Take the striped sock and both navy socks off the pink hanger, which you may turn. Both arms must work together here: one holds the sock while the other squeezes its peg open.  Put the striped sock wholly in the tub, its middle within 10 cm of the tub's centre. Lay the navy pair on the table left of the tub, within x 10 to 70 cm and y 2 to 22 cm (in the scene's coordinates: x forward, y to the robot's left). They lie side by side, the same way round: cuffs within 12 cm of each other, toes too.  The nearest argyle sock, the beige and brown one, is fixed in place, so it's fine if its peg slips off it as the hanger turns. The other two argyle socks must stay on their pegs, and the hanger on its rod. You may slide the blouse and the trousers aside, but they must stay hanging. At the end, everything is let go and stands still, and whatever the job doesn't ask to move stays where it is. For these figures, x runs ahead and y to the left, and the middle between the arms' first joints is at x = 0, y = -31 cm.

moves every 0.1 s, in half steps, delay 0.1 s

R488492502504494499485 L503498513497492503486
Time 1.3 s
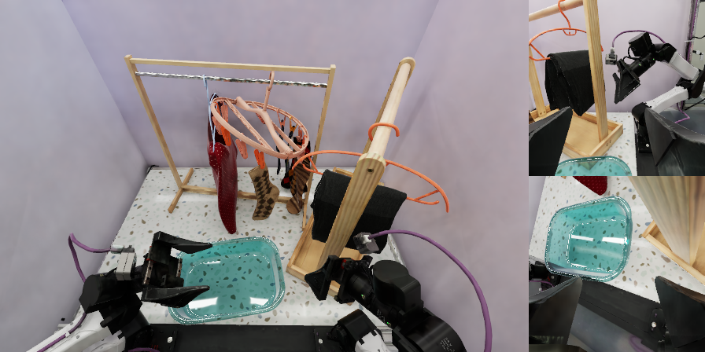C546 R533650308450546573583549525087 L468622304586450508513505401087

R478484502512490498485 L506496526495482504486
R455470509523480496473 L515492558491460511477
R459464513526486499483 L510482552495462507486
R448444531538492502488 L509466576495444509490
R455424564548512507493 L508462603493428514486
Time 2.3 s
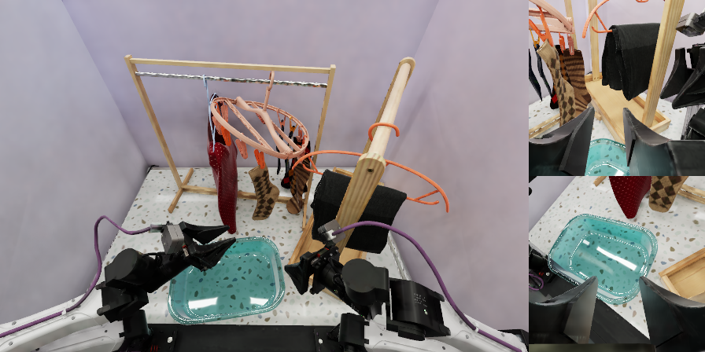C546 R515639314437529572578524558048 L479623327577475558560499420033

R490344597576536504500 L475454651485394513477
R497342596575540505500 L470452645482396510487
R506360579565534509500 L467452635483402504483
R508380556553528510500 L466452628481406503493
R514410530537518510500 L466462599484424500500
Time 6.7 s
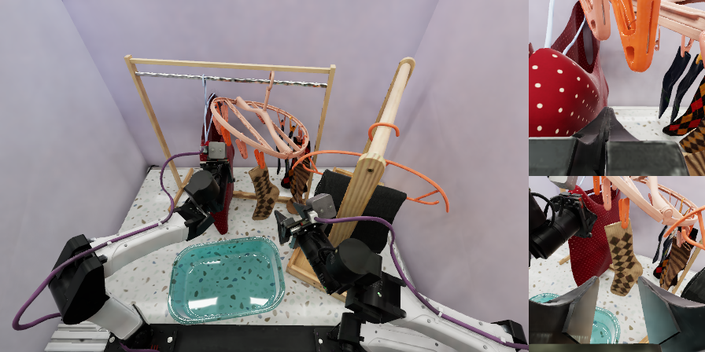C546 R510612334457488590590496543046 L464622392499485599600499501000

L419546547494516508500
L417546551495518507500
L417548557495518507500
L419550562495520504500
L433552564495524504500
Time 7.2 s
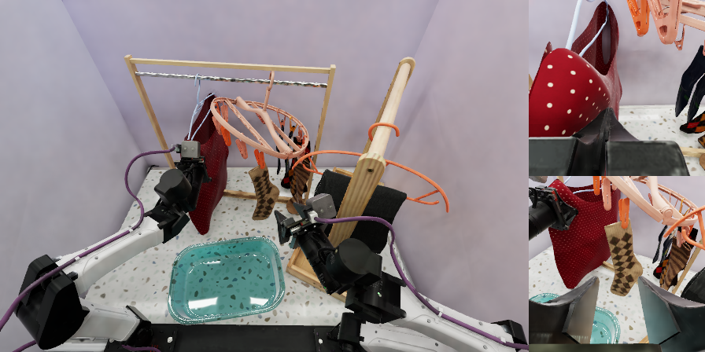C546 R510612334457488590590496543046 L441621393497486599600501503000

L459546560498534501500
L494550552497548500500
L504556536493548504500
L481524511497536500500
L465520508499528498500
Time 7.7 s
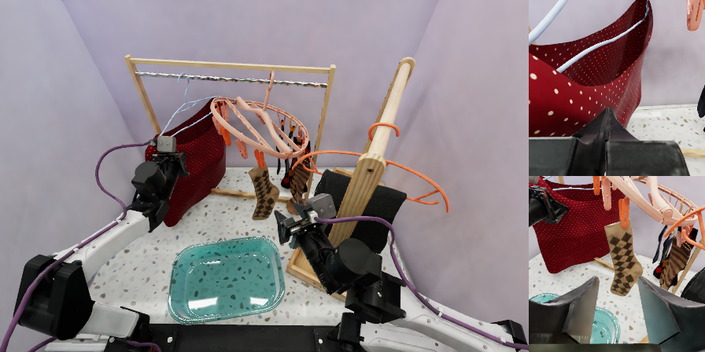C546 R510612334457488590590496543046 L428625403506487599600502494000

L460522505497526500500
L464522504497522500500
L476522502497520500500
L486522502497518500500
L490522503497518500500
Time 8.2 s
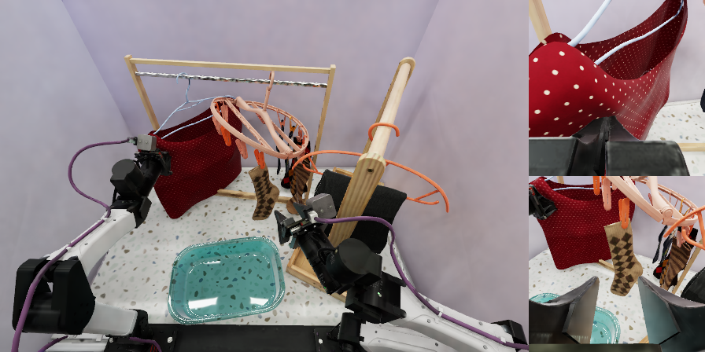C546 R510612334457488590590496543046 L416625404514487598599501486000

L490520506499514498500
L491520508499512498500
L494520508499510498500
L498522510496510498500
L493524511496508498500
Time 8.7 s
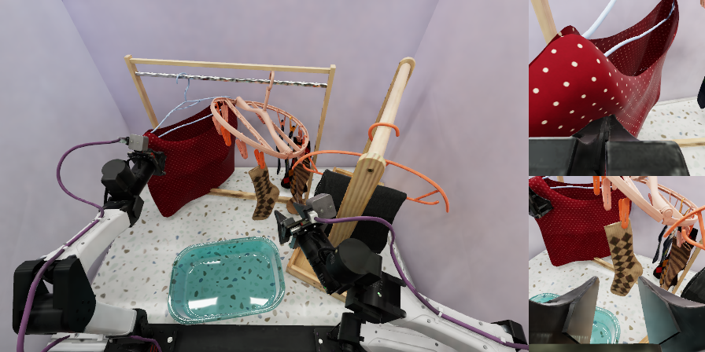C546 R510612334457488590590496543046 L413625404518486597598501482000

L492524512496506498500
L490522513496506498500
L495518512
L499516511
L502514512
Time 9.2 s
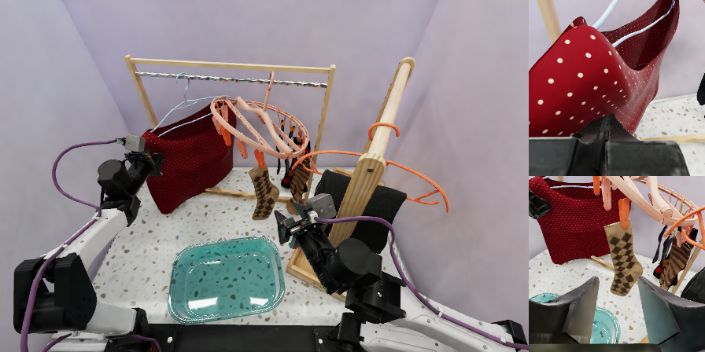C546 R510612334457488590590496543046 L411626404520488597598501480000

L503512510
L502512512
L502512512
L502510512
L501504507
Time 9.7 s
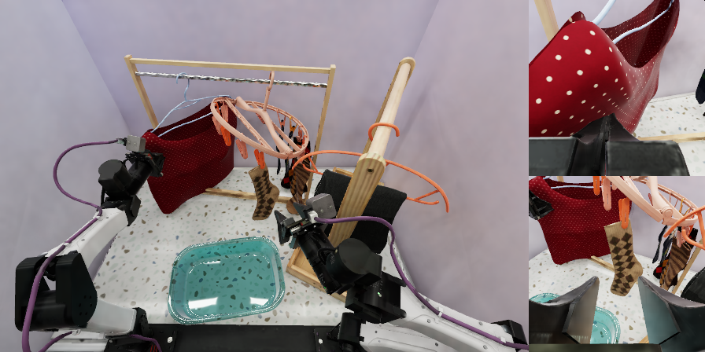C546 R510612334457488590590496543046 L411628405521489597598500478000

L501496502
L502492499
L499492498
L499494498
L499496498
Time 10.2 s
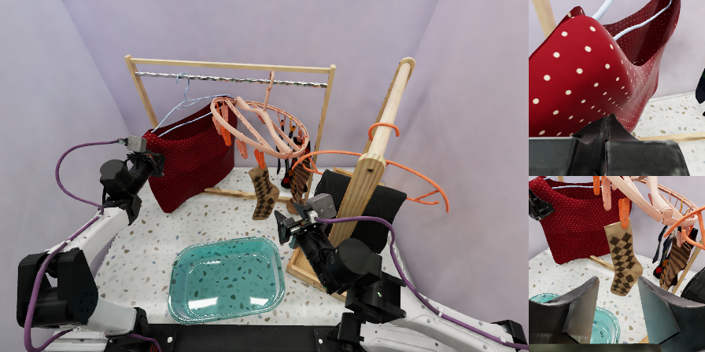C546 R510612334457488590590496543046 L411628405522489597598500478000

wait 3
L509498495
L519498492
L543500482
L566498473501502502500
L586500462
L589508454498502501500
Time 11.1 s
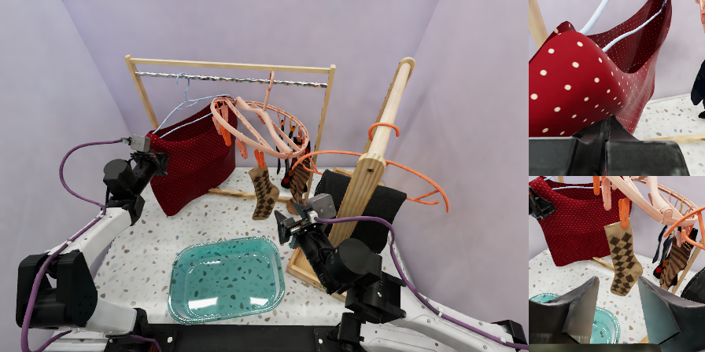C546 R510612334457488590590496543046 L417626404524486596597500476000

L582522455
L577532459493496504500
L576536460491496505514
L573536457490496506508
L554534462490494506507
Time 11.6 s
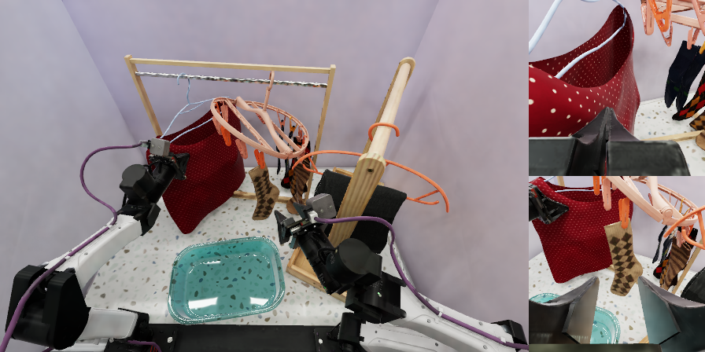C546 R510612334457488590590496543046 L438622396529483594596499470010

L552530459491496508500
L552530456489496509505
L561532451489500509505
L570530447488502510510
L570528447488502510507
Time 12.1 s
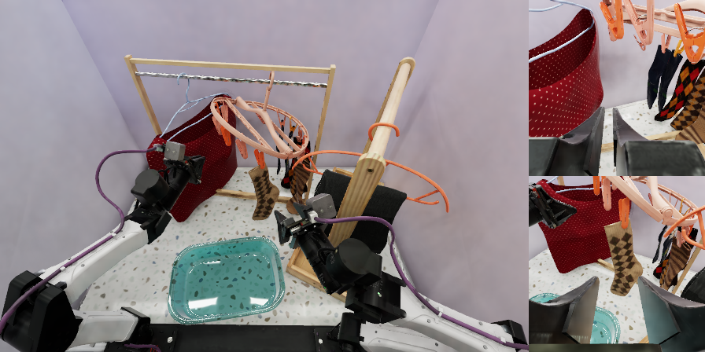C546 R510612334457488590590496543046 L452618388532481593594498467013

L568528448488500510505
L546530464489498512500
L543520464492498509507
L544508463495498509507
L561498454496502508505
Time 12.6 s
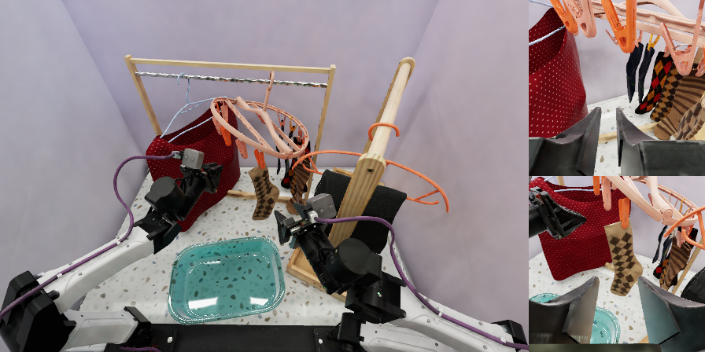C546 R510612334457488590590496543046 L463620381535484592593498464024

L550496460496502508500
L550494466496502508515
L551498470495502507515
L562500469494504508511
L555510475495504509500
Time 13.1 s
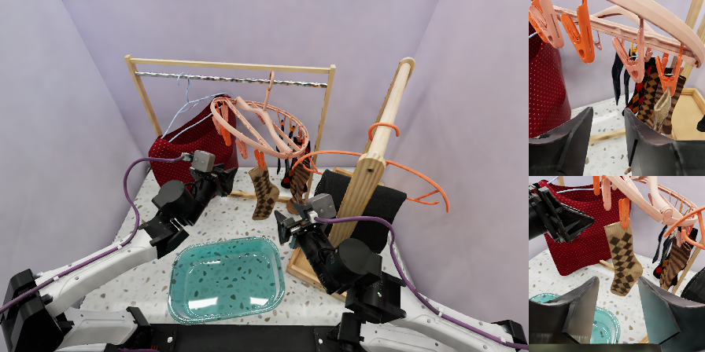C546 R510612334457488590590496543046 L474614374540481590591497459038

L548516491491504508509
L537520503490504506509
L539512506490506503507
L538512502490508503500
L536516499490510503500
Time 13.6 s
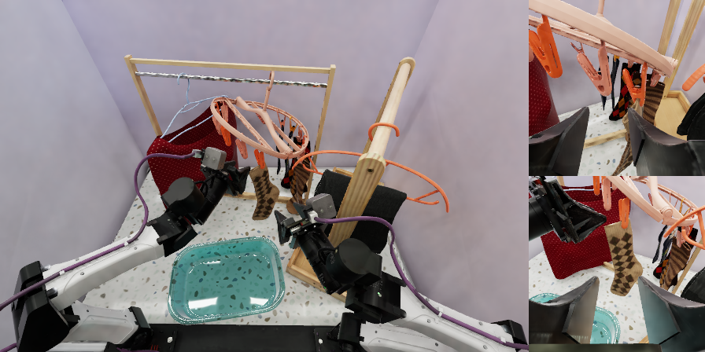C546 R510612334457488590590496543046 L483610373543480588589495455047

L533522496490510503500
L541520497488514502500
L547516500489516499500
L543518498490514501500
L535524495490512503500
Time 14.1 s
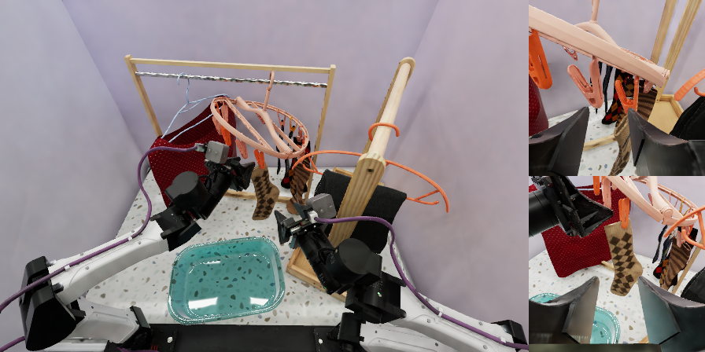C546 R510612334457488590590496543046 L486607374546480587587491452047

L525530492491508508500
L519528492491508508500
L519528492494506508500
L519528492494506508500
L516526494494506508500
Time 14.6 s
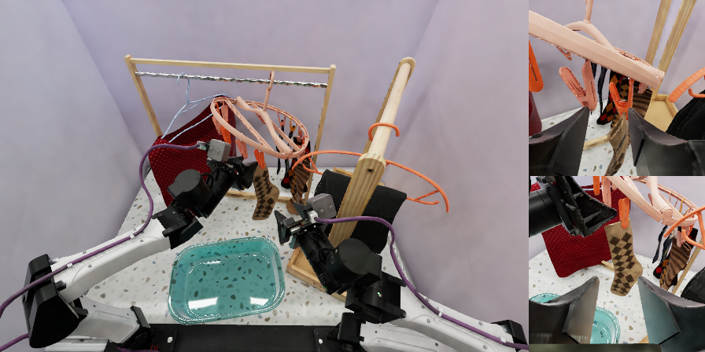C546 R510612334457488590590496543046 L488608374548481586586489450047

L513522497495504507500
L506516500
L502506499
hold
hold
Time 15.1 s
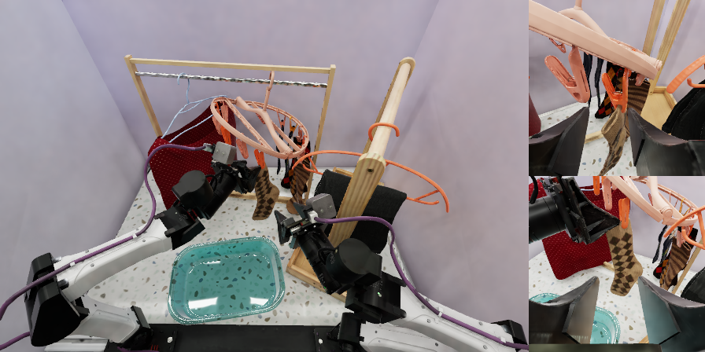C546 R510612334457488590590496543046 L490611373550485585585491448047

hold
hold
hold
hold
hold
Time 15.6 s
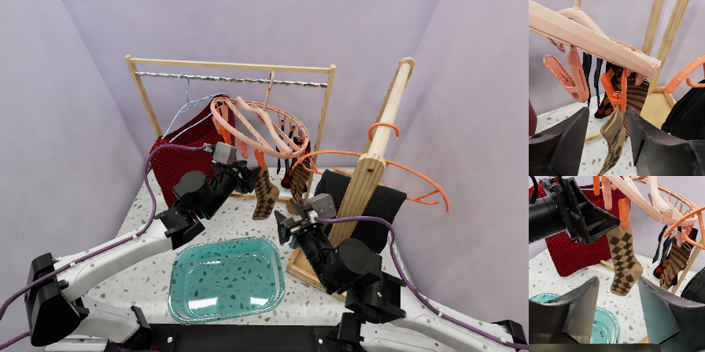C546 R510612334457488590590496543046 L490611373550485585585491448047

hold
hold
hold
hold
hold
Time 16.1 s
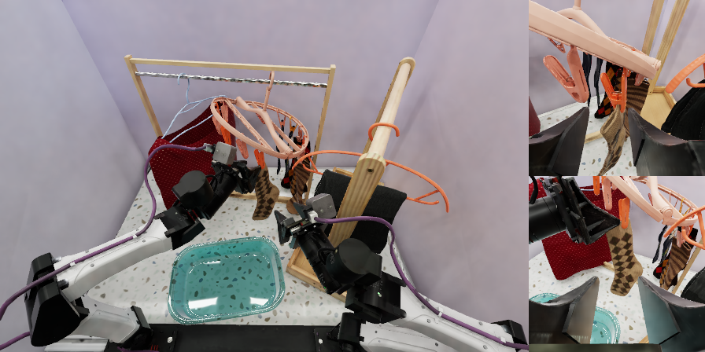C546 R510612334457488590590496543046 L490611373550485585585491448047

hold
hold
hold
hold
hold
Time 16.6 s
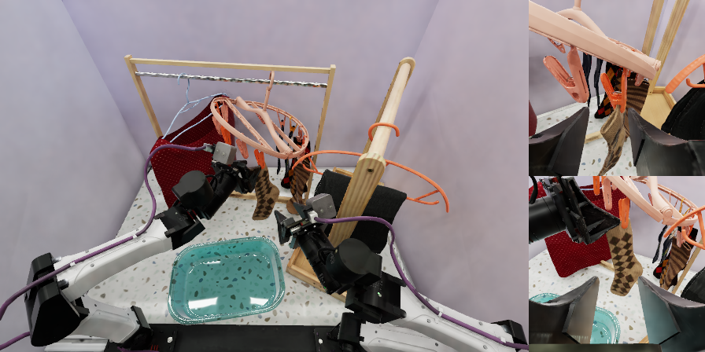C546 R510612334457488590590496543046 L490611373550485585585491448047

hold
hold
hold
hold
hold
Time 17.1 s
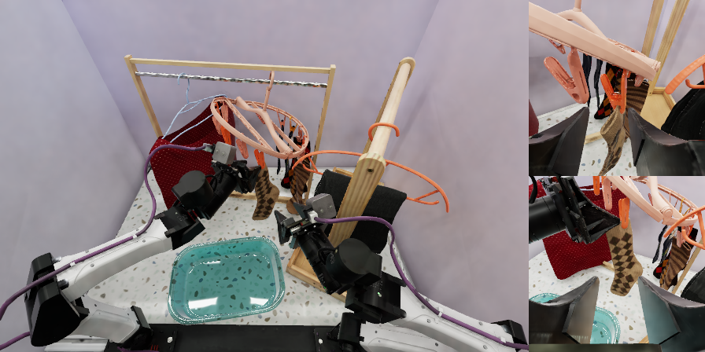C546 R510612334457488590590496543046 L490611373550484585585491448047

hold
hold
hold
hold
hold
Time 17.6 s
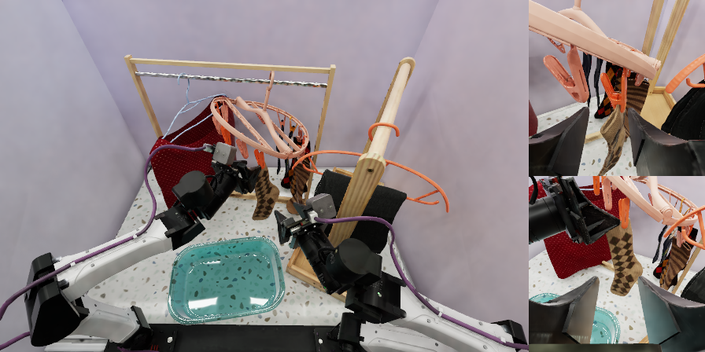C546 R510612334457488590590496543046 L490611373550485585585491448047

hold
hold
hold
hold
hold
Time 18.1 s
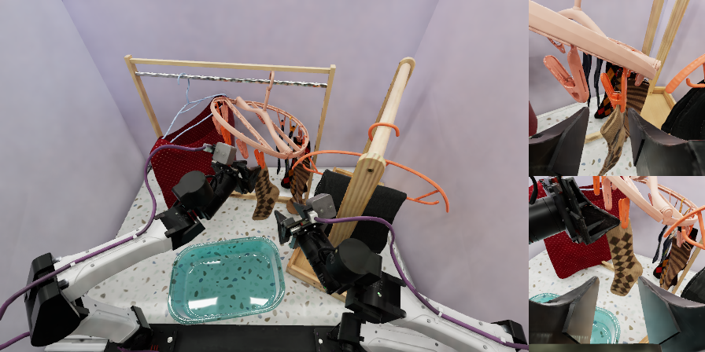C546 R510612334457488590590496543046 L490611373550485585585491448047

hold
hold
hold
hold
hold
hold
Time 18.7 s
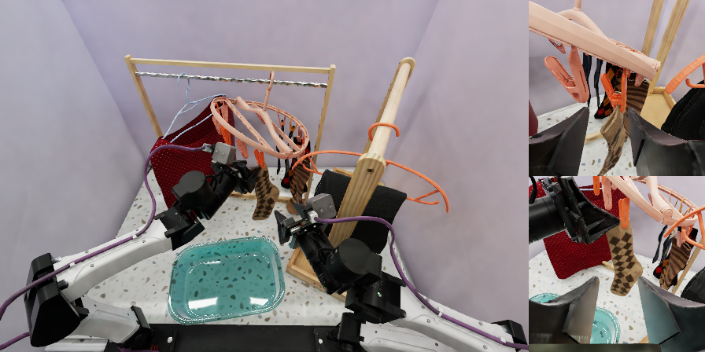C546 R510612334457488590590496543046 L490611373550484585585491448047

hold
hold
hold
hold
hold
hold
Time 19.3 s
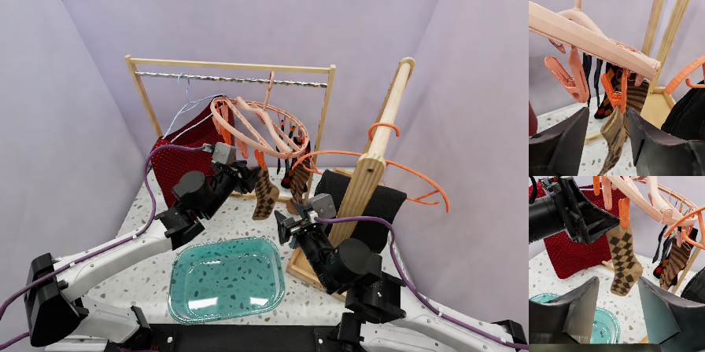C546 R510612334457488590590496543046 L490611373550484585585491448047

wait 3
L505500506
L509500511
L518496521
L528494534
L539492543
L544486549501500502500
L538484539
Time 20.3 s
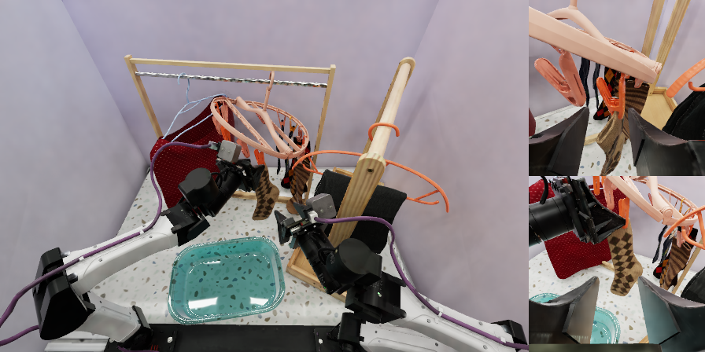C546 R510612334457488590590496543046 L493611376550485585585491448047

L529482531
L517486520501500502489
L512490514501500502489
L513492510501500502480
L515496508500500503487
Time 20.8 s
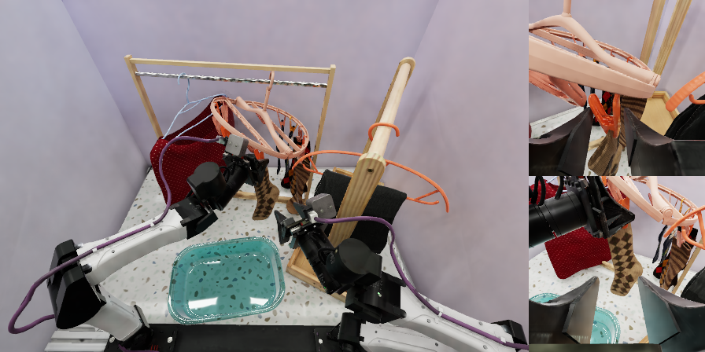C546 R510612334457488590590496543046 L496610379550484585585491448036

L516496507500500503485
L516494510500500503491
L516496510500500503493
L513496510
L512494511
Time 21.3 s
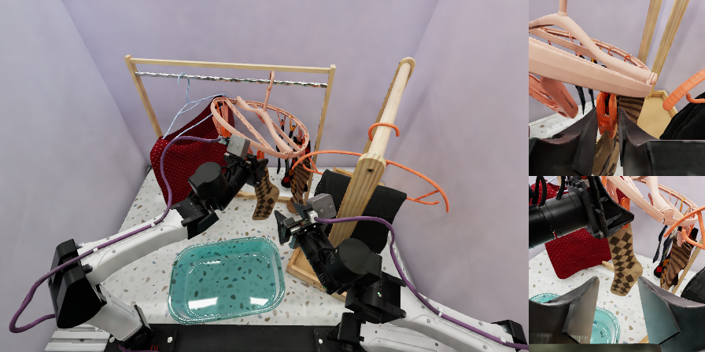C546 R510612334457488590590496543046 L497610378551485585585491447023

L510494512
L509490511501498502506
L509486508
L508478504
L507470499
L500466497501502502500
L495462497503506500500
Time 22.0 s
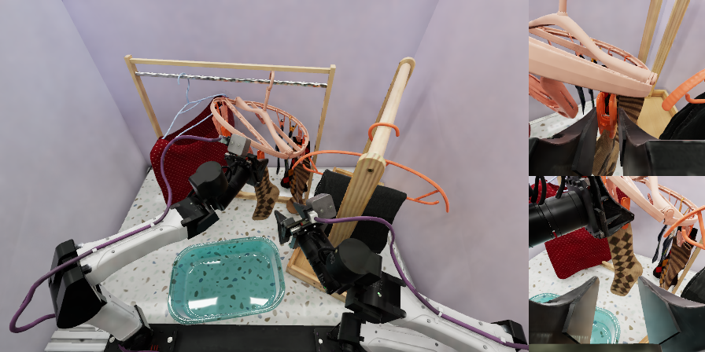C546 R510612334457488590590496543046 L498609378550486585585491448023

L483464504504514499500
L474462503504522499500
L462462508506530498500
L456462510505534496500
L449466520506532495500
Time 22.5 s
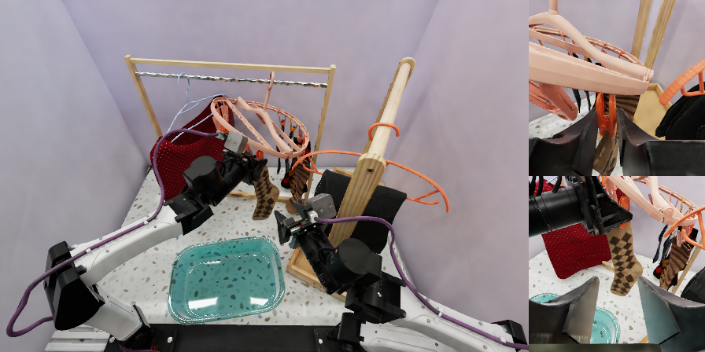C546 R510612334457488590590496543046 L497609378561488579578492438022

L436472530506528495500
L428474542506524495500
L419476552508518494500
L412478563508514494500
L407480578509508495500
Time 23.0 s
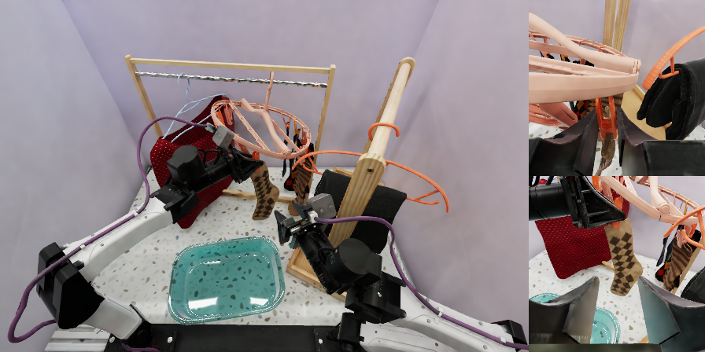C546 R510612334457488590590496543046 L490609380580488559558488419021

L429488565509518495500
L462494545505532496500
L475500539500536497500
L471500537500536497500
L473492530502528496500
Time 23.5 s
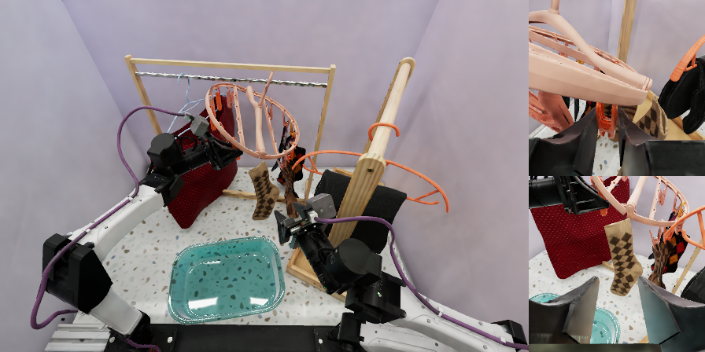C546 R510612334457488590590496543046 L480609389586486549548490413022

L477488525502522496500
L485486520502512496514
L490486516500506497509
L493488516500504497518
L494488515500502497509
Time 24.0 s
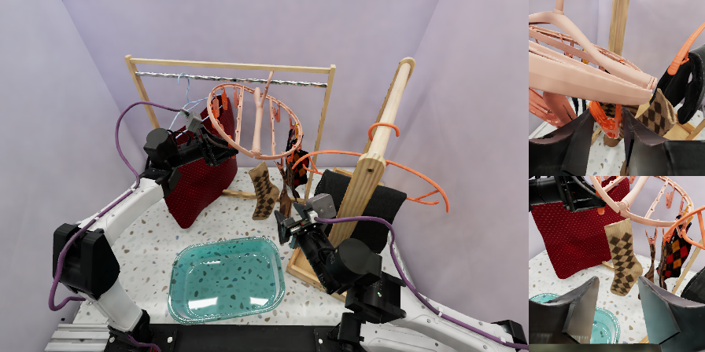C546 R510612334457488590590496543046 L477610391591485540538488408034

L493488519502502499513
L494490521502500499506
L494490521
L494494521
L494494518
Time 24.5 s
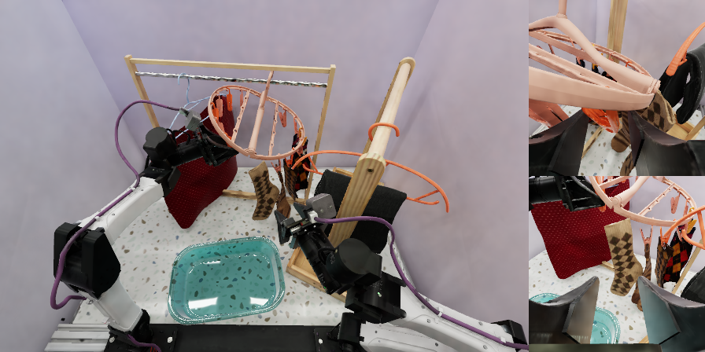C546 R510612334457488590590496543046 L477609391591484539538489408047

L494494518
L486496514
L476498509
L455502499
L439506483
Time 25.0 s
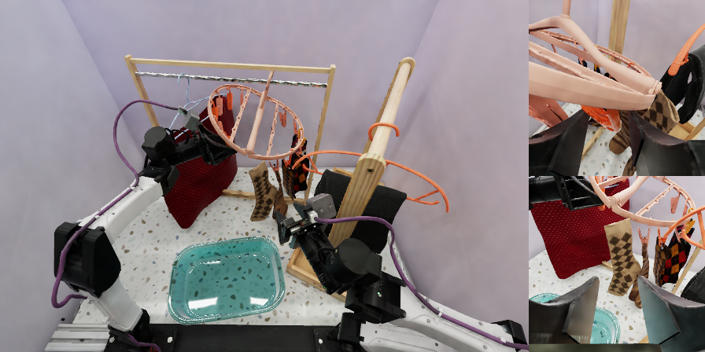C546 R510612334457488590590496543046 L475609392590484540538489408047

L451506463497488505482
L468496440495478512482
L510472421497460521473
L534462416496444529485
L551480424488432536483
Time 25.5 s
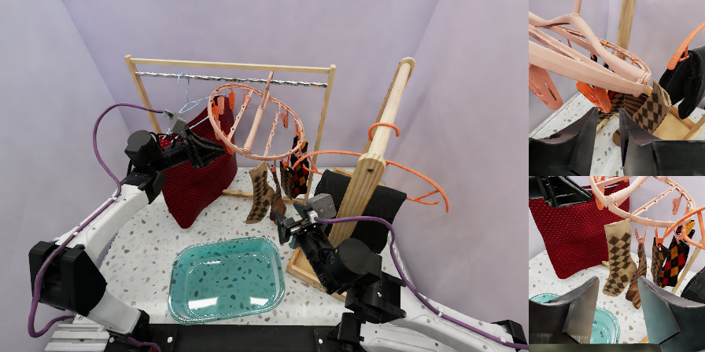C546 R510612334457488590590496543046 L469605384586487549548491413021

L545508444481422539493
L509530489480432535500
L480542520483446530500
L459542532487462522500
L462524526493474514500
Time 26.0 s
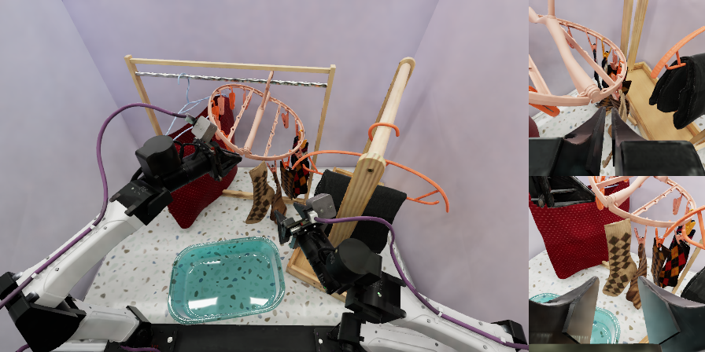C546 R510612334457488590590496543046 L480603372570503572572497430009

L476508515499486508500
L483498511502492506500
L488494507503496503500
L494490502
L500494500
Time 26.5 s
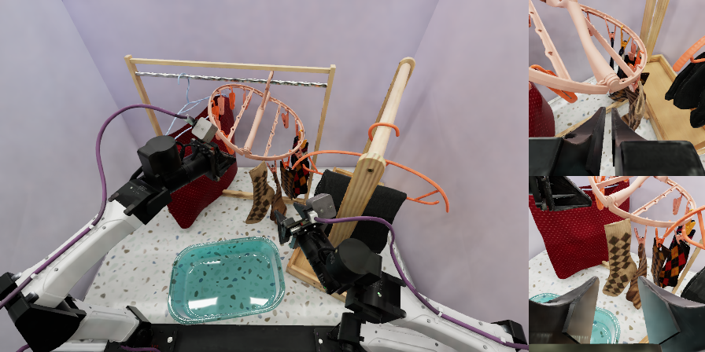C546 R510612334457488590590496543046 L477604374565506576576499435009

hold
L504500499
L504500499
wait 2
L506498495498496501500
L509496492498494504500
L513496487498490504500
L514498486498488507500
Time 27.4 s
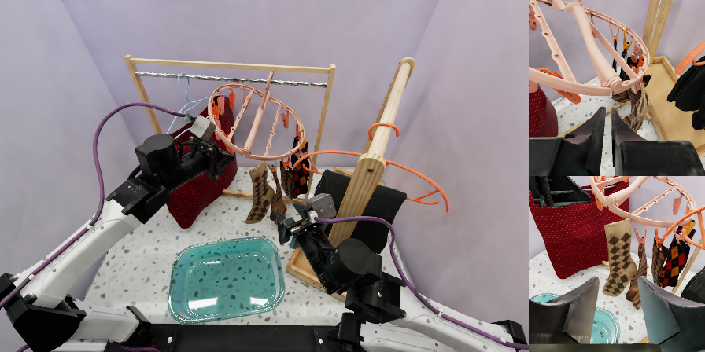C546 R510612334457488590590496543046 L476603374563506577577500437009

L512508490495490507500
L506512498497492505500
L501512504497494505500
L501514504498496504500
L504514502
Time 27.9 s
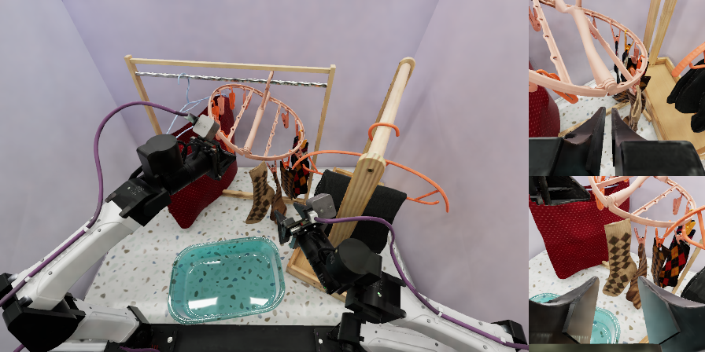C546 R510612334457488590590496543046 L478601372560507580580501440009

L506512500
L506512500
L507510499
L506510500
L503508500
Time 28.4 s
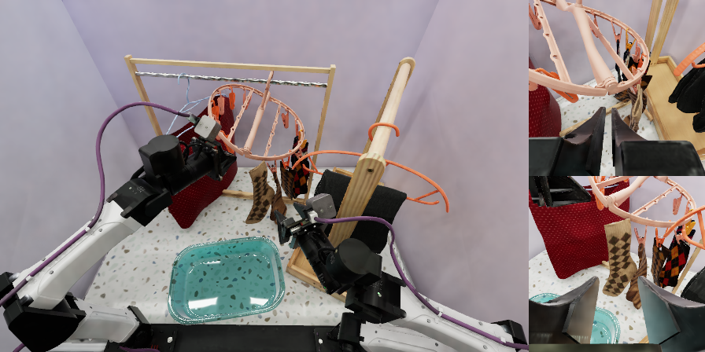C546 R510612334457488590590496543046 L478602372559508580580502440009

L500506500
L500504500
L500504500
L500504500
L500504500
L500504500
L500504500
L500504500
L500504500
L500504500
L513502503496496501500
L525500508493490504500
L551494514490480506491
L570478522487470506491
L556468521490468503500
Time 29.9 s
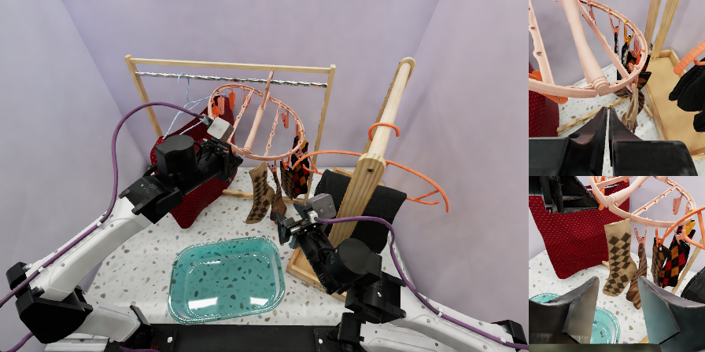C546 R510612334457488590590496543046 L485605373557514581582503442002

L547474528487464503500
L538486536485460504500
L531492547488466502500
L522510552490472501500
L509530548490484501500
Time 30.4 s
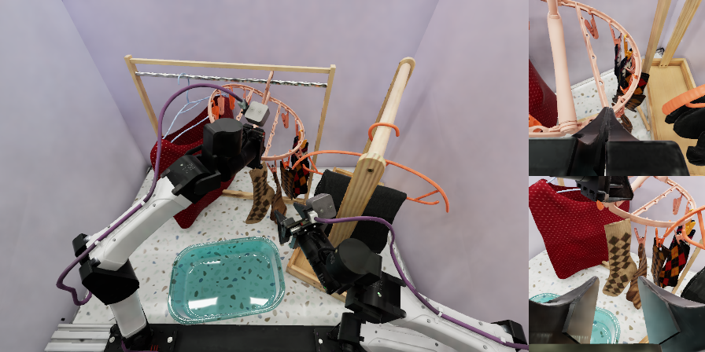C546 R510612334457488590590496543046 L499602380543520588589505455000

L500518547495490497500
L483498543499500493500
L465484540502506490500
L449474535504516489500
L442472528504524489500
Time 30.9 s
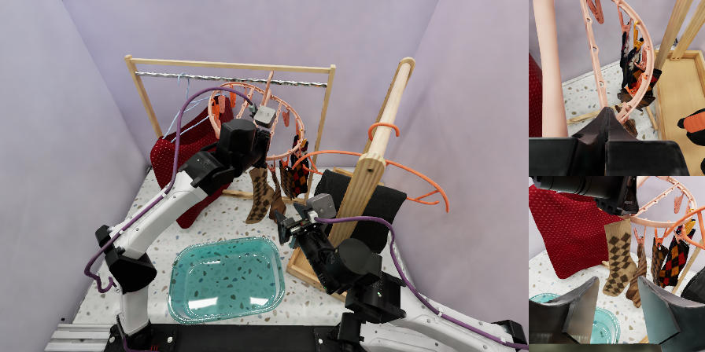C546 R510612334457488590590496543046 L499610388539526588591506458000

L439462520505532491500
L440448516508536488500
R494496508 L447440518510540487500
R487494516503502500500 L454444517511542488500
R470484536505504503500 L463452521511542491500
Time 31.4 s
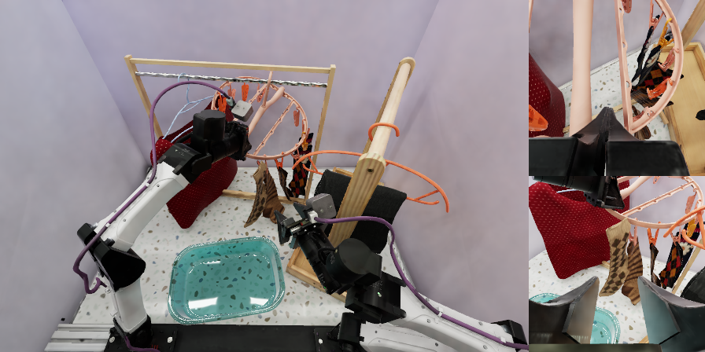C546 R511612334458488590591496542046 L486612397550529582585502447000

R454472551508504506500 L468452521511540491500
R441462560511502507500 L480452522511538491500
R436444561515500511500 L488462523508536494500
R449434542517496514500 L492478522505532496500
R468426527520496517500 L494488518502530499500
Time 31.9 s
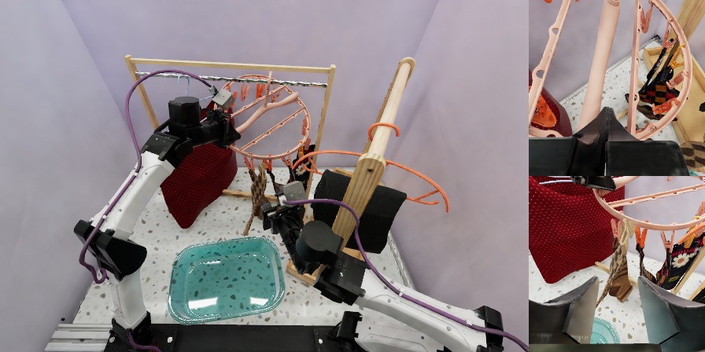C546 R501616346463491593593492536046 L479608404565524573575501433000

R485430510517494517500 L495488509502524499500
R493440501513494513500 L494484502503520497500
R495452497511494509500 L490482488503514497500
R496458495509494508500 L484474477503510497500
R496464495509494505500 L465468464505508496500
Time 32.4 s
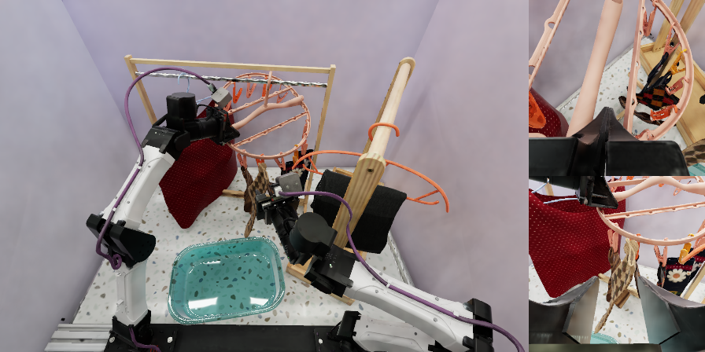C546 R499612349464485592593496536046 L478609408572525565567500426000

R496466495508496504500 L449464449503506497500
R496470495507496505500 L432460429506502492514
R497478497505498503500 L425446417513500487509
R497492500 L436460408516496479515
L450470412518492472506
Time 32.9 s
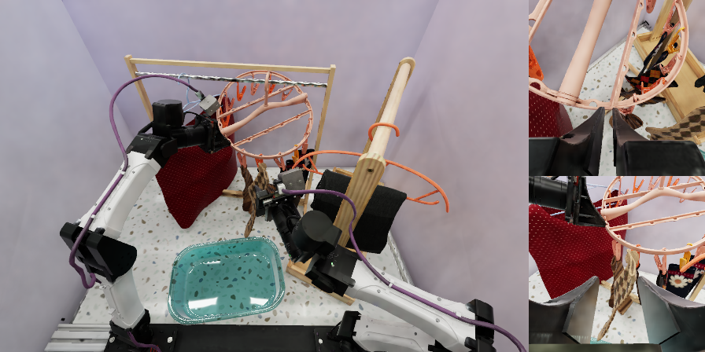C546 R498607349463481591593497537046 L469613400571528564568497427010

R497504500 L467476423521492466506
R500504500 L476482434523490462509
R500504500 L478484443525488461508
R501504502 L474490444523484459506
R500504500 L477496451523484462508
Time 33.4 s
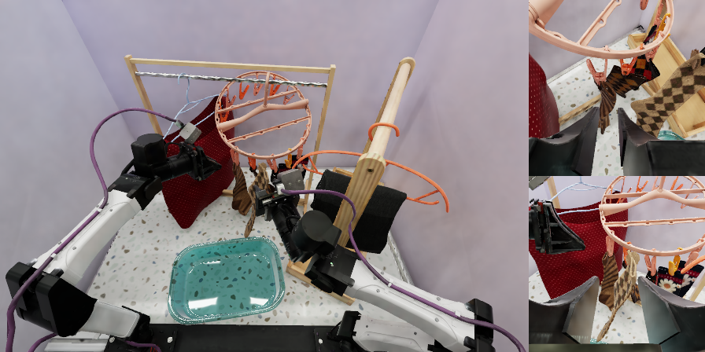C546 R498607349463481591593497537046 L462622383571518569571489430023

R501504502 L482500457524484464508
R500504500 L488506463524486467506
R501504502 L493490480521490472500
L496494480521490475508
L501496476521492475508
